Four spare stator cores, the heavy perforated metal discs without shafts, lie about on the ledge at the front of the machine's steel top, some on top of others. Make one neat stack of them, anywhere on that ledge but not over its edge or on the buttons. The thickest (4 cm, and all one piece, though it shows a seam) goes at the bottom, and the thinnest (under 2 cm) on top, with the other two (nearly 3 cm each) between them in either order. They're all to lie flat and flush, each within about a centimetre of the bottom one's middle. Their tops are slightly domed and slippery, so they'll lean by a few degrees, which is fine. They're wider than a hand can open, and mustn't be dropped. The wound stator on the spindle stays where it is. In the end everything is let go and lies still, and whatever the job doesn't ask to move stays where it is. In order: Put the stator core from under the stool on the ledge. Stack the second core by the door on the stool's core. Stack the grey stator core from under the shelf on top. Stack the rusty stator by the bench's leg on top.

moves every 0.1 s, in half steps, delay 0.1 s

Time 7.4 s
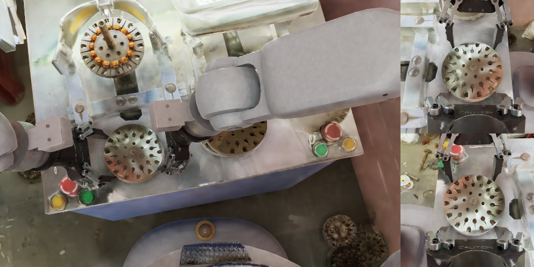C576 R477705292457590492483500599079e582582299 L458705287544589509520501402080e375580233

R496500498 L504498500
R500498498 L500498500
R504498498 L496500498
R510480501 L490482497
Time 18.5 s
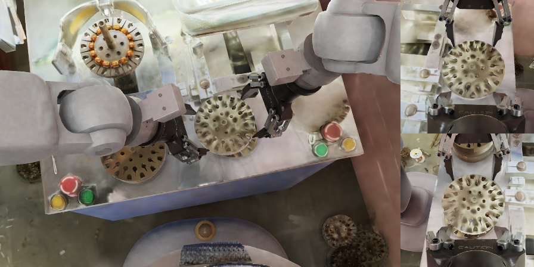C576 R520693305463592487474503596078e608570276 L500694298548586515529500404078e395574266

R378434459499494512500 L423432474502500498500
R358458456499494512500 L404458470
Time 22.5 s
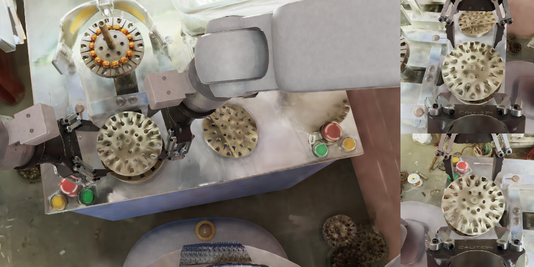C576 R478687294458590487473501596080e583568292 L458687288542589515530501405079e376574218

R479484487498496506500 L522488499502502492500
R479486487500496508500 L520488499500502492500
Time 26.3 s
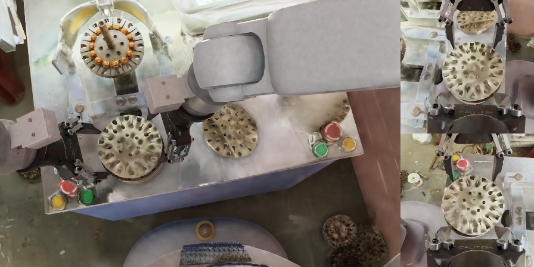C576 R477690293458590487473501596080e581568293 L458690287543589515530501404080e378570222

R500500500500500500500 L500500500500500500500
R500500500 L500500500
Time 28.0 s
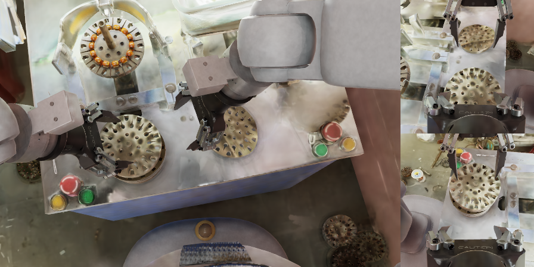C576 R498682298458590487471500596077e598563280 L475682292544588515531501405077e385564235

R644530532 L644528532500504498500
R625558527500502496500e576548466 L625556529
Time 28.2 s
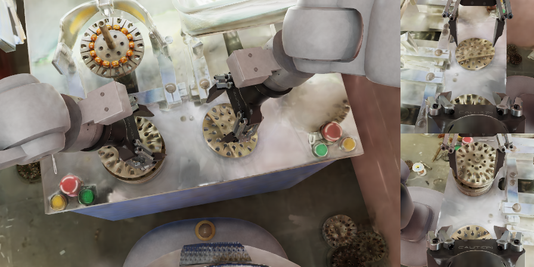C576 R513685301459590487470500595077e607566274 L490685295545588515530501405077e394562253

R607582526e559558487 L605578526
R560576509 L559572511
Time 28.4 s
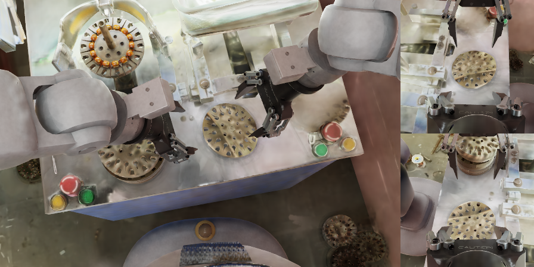C576 R524693305460591488470499595077e613571273 L501693298545588515529501404077e403565267

R530562504 L526556507
R508530500 L506530504
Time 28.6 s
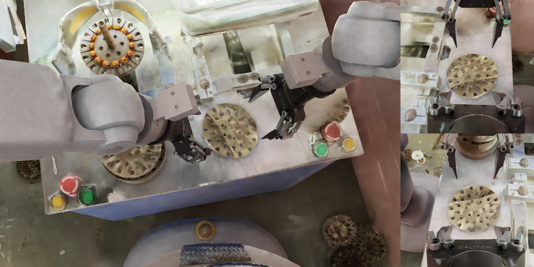C576 R527699305460591488471500596077e614574274 L505698299545588515529501404077e408568275

R506512500 L500512500
Le492506500
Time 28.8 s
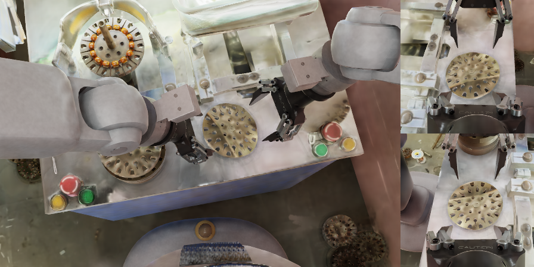C576 R527701305460591487471501596077e614575274 L505700299545588515529501404077e408570277

Le492506498
hold
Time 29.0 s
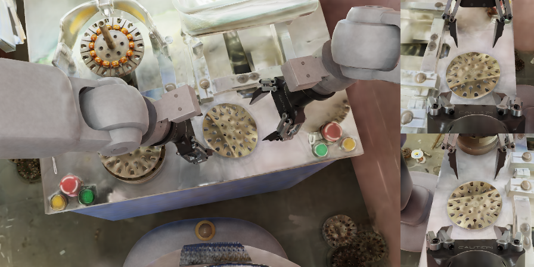C576 R527701305460591487471501596077e614575274 L505700299545588515529501404077e408570277

hold
hold
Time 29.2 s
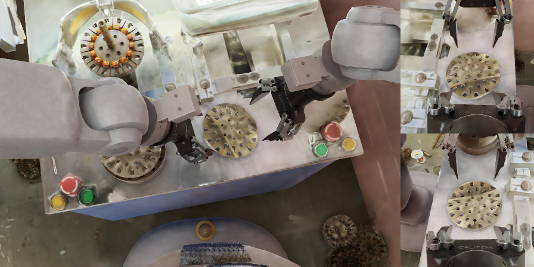C576 R527701305460591487471501596077e614575274 L505700299545588515529501404077e408570277

L496500502
L494500502500500498500
R500512502 L494514502
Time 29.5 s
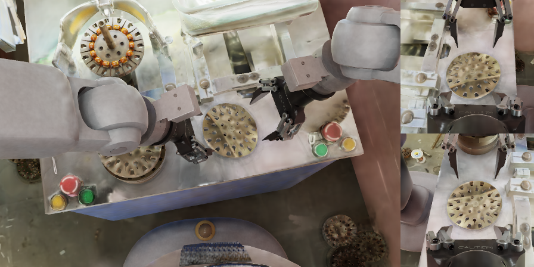C576 R527701305460591488471501596077e614575275 L504700299546588515529501404077e407571276

R500524502500500498500 L492526502
R500532500 L494536500
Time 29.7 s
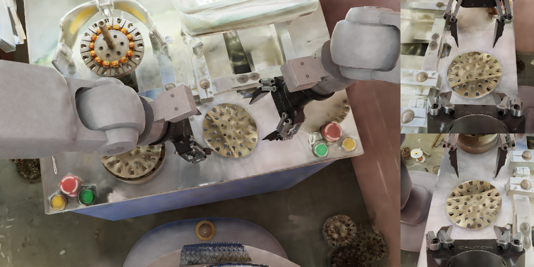C576 R527703305460591488471501596077e614576276 L504702299546587515529501404077e407572277

R500532500 L498536500
R498524500 L500528498
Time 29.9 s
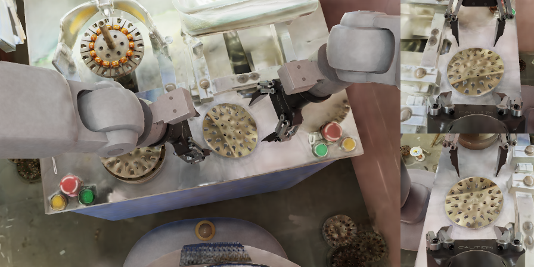C576 R527706305461591488471501596077e613577278 L504706299546587515529501404077e408574279

R498516498 L500518500
R492508498 L506510502
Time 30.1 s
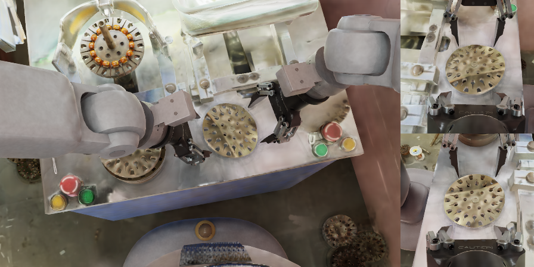C576 R527708305461591488471501596077e612578279 L504707299546588515529501404077e408575280

R488504497 L510506503
R484498495 L516500505e504510508
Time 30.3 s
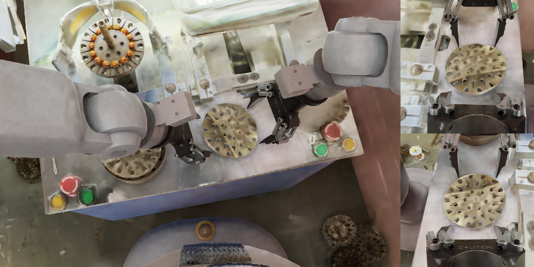C576 R526709305461591488471501596077e612578279 L505708300546588515529501404077e409576281

R484496493 L516496505e502508506
R482492493 L518492505
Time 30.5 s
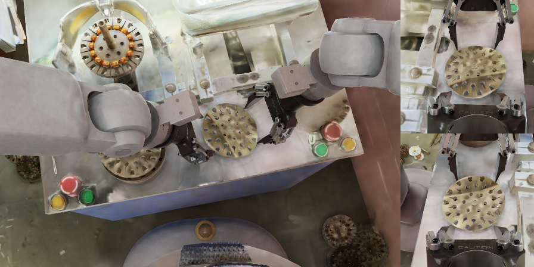C576 R525708305461591488472501596077e611578280 L506708300545588514529501404077e410577282

R478488493 L520488507
R478480491 L520480507
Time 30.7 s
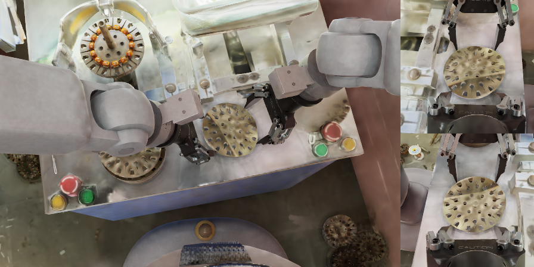C576 R525708305463592488472501596077e610577280 L506708300544589514529500404077e410577282

R477472489 L522472507
R473444484 L514442501502502494500
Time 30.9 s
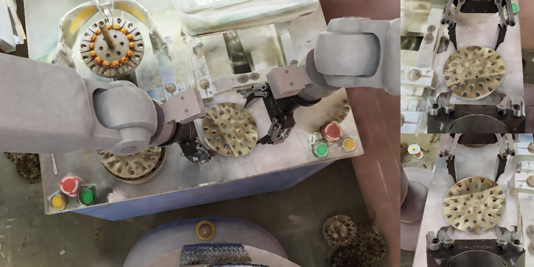C576 R525707305463592489473501596077e610576279 L506707300543589514530500405077e410575281

R467418478498496506500 L508418494502502494500
R433396474500496506500e503470474 L475396489504502494500
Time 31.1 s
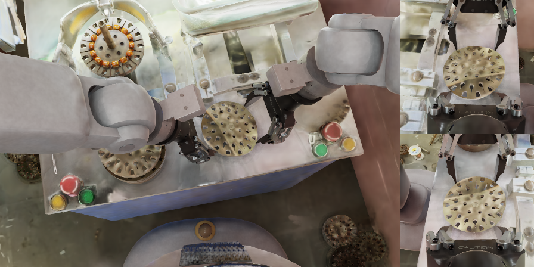C576 R524700304463592488473502596077e611574277 L505700299543589513530500404077e407571276

R404388468500496506500e487466489 L445388483504502494500
R370392460502494506500 L411398475502500494500
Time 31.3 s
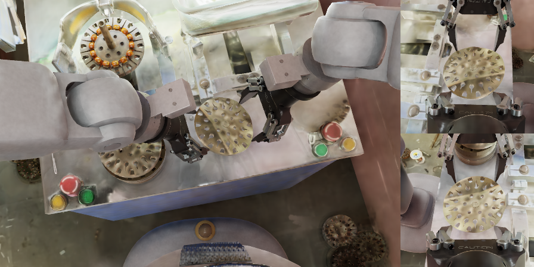C576 R517690302463592488474502596078e609570276 L497690297543589514529501404078e399566264

R354404456502494506500 L396410470502500494500
R348436453500494506500 L390442468500500492500
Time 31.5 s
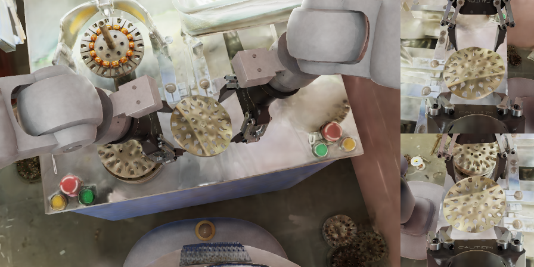C576 R504681299464592488474502596078e603566278 L484681294543589514529501404078e387567246

R352464455500494506500 L392468470502500492500e431538336
R370486458500494506500 L409490473500500494500e465524370
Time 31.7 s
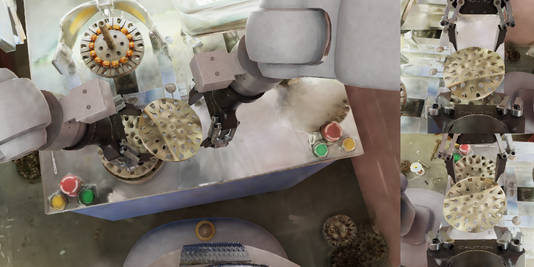C576 R490679296463592489474501596078e593564283 L471678291543589514529501404078e380570229

R388496463500494506500e398478530 L427502478500500494500
R426500472498496506500e423474512 L465504486500500492500
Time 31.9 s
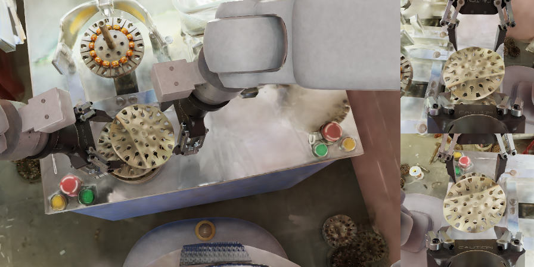C576 R480680293464592489473501596078e584562287 L461679288543589514529501404078e377572219

R455498483500496506500 L494502496502500492500e513478485
R473492486498498506500 L512494501502502492500e516470501
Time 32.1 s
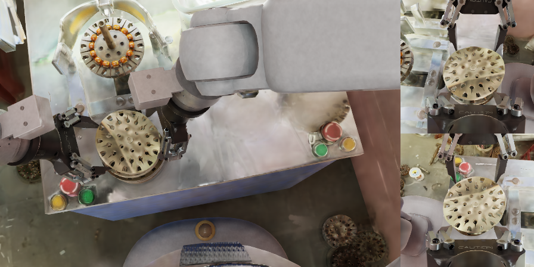C576 R478681293464593489473501596078e579560287 L459681288544589514529501404079e377571215

R477488485498496508500 L514492501
R479488487498496508500 L518490501502502494500
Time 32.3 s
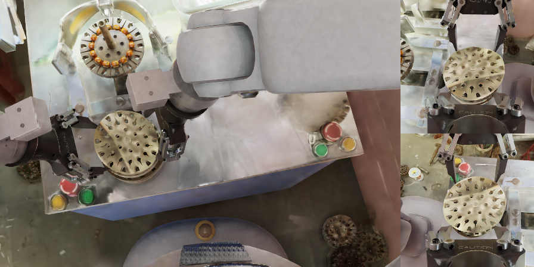C576 R477681293464593489473501596078e578560288 L458681288544589514529501404079e379569216

R481488487498496506500 L518490501
R481488485498496506500 L520490499
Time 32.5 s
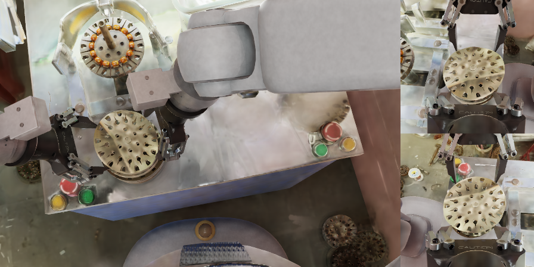C576 R477681293464593489473501596078e578560288 L458681288544589514530501404079e379569216

R481488485498496506500 L520490499
R481488485498498506500 L520490499
R481488485498498506500 L518490499
R481490483498496506500 L520492497
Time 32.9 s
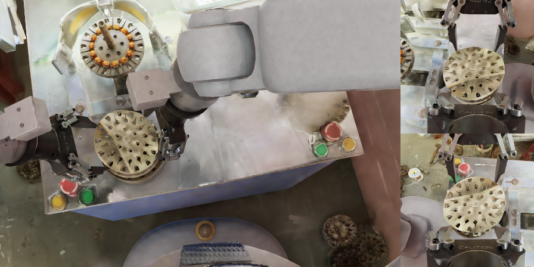C576 R477681293464593489473501596078e578560288 L458681288544589514530501404079e379569216

R481494483498496506500 L520496497
R481496481498496506500 L520500495
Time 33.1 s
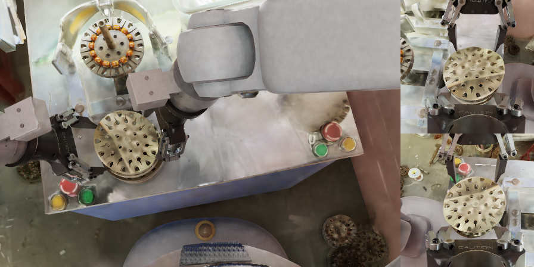C576 R477681293464593489473500596078e578560288 L458681288543589515530501405079e379570216

R483498479498496506500e486490495 L520500493500502494500e512482509
R483498479498496506500e486488493 L522500493500502494500e513478511
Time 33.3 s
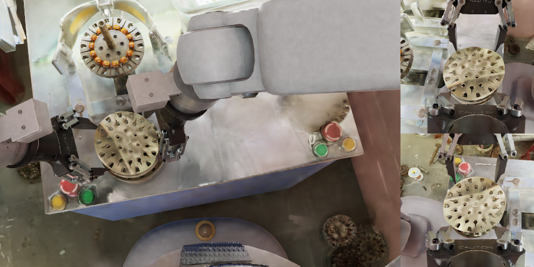C576 R477682292464593489473501596078e577560288 L458682287543589514530501405079e379568216

R483496479498498506500 L520498495502502494500
R483496479498498506500 L520498495502502494500
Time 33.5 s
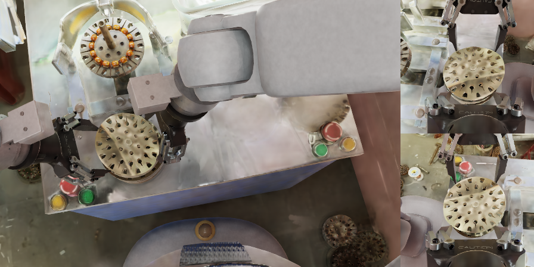C576 R478683292464593489473500596078e577559287 L459683287543589514530501405079e380567217

R481498483498496506500 L520500497502502494500
R481500485496496506500 L520500499502502494500
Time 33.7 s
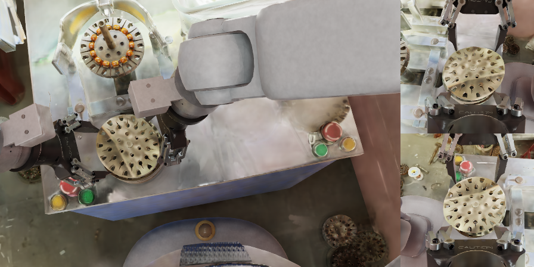C576 R478684291464593489473500596078e576559288 L459684286543589514530501405079e380567217

R481500485496498508500 L518500501502502494500e501498510
R481500485498498506500 L520500501502502494500e503496510
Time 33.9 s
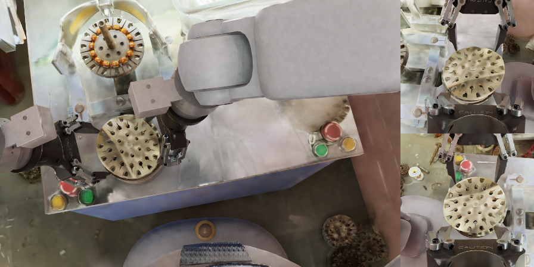C576 R478685291464593489473501596079e576560288 L459685286543589514530501404079e380567218

R500500500500500500500 L500500500500500500500
R500500500 L500500500500500500507
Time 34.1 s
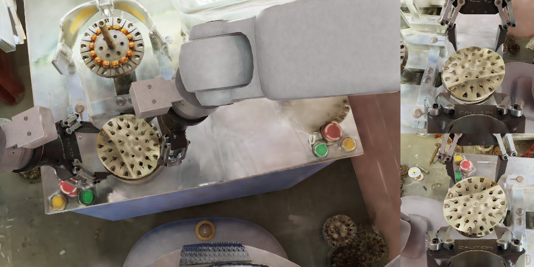C576 R477685291463592489473501596079e576560288 L458685286543589514530501404080e381566219

L504502502
hold
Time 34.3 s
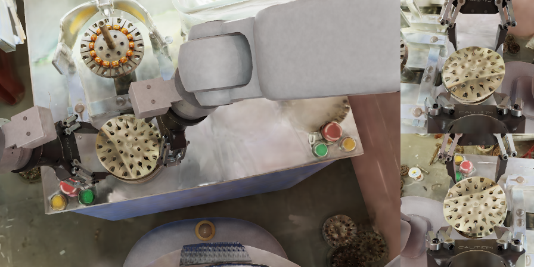C576 R477685291463592489473501596079e576560288 L458685286543589514530501404079e381566218

L504498500
R504498500500500500523 L498498498500500498523
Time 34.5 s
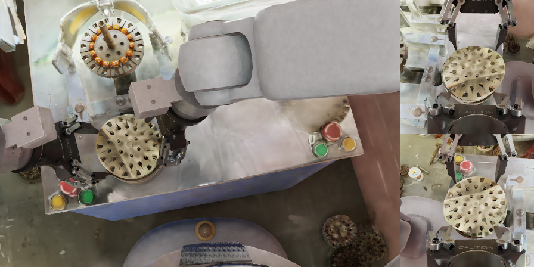C576 R477685291463592489473501596079e576560288 L458685286543589514530501404079e381566218

R510498501500500500523 L492498498500500498523
R528484508500500500517 L475484491500500500517
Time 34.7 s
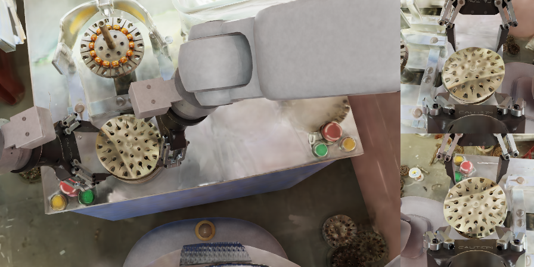C576 R478684291463592489472500596097e577559288 L458685286544589514529501404096e381566217

R543470511500500500505 L461470488500500502505
R545454515 L453458487
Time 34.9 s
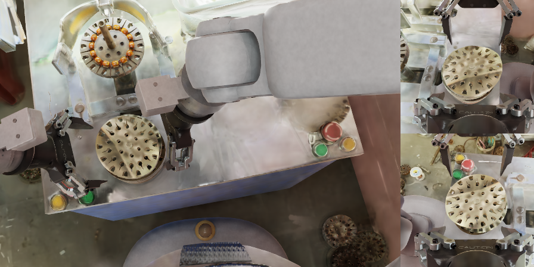C576 R482682292463592489472501596101e581558285 L455682285544589514529501404101e382564212

R545448513e537462446 L453452487
R535456512e523464451 L460460492
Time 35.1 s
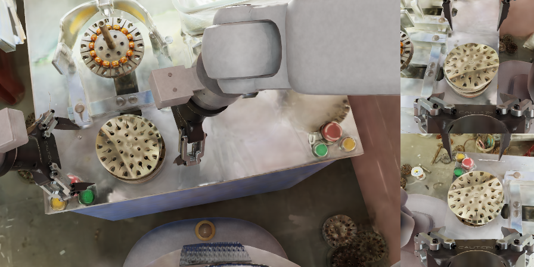C576 R486676293463592488472501596101e584555280 L451676283544589514529501404101e386561206

R527468512 L468470494
R516484505 L482486495
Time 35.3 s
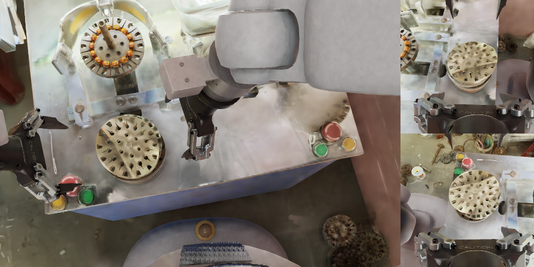C576 R489673294463592489472501596101e586553277 L448673282544589514529501404101e388559202

R506494502 L492496500
hold
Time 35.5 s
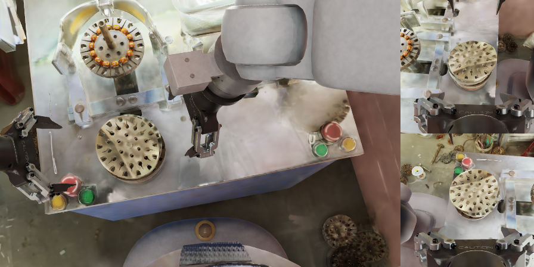C576 R489672294463592489472500596101e587552276 L447673283544589515529502404101e388558201

hold
hold
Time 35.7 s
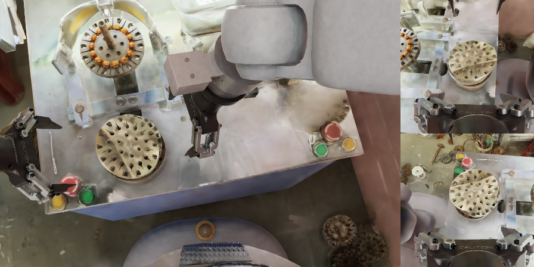C576 R489672294463592489472500596101e587552276 L447673283544589515529502404101e388558201

hold
hold
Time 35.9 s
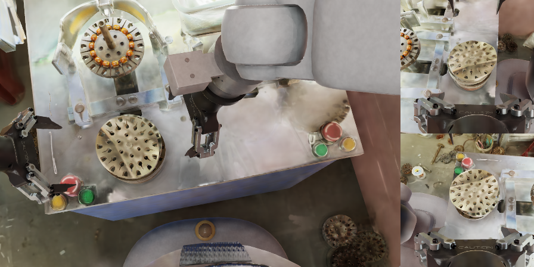C576 R489672294463592489472500596101e587552276 L447673282543589515529501404101e389558201

hold
hold
